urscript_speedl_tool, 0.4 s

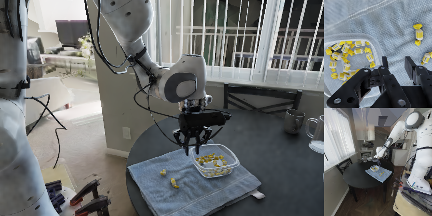R 108 471 652, 6 100 -3, -99 6 -11, 30. Camera 602, 0 42 91, 100 0 0

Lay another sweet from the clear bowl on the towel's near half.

speedl(in_tool([-0.064, -0.120, 0.008, 0.03, -0.04, 0.21]), a=5)
rq_move(164)
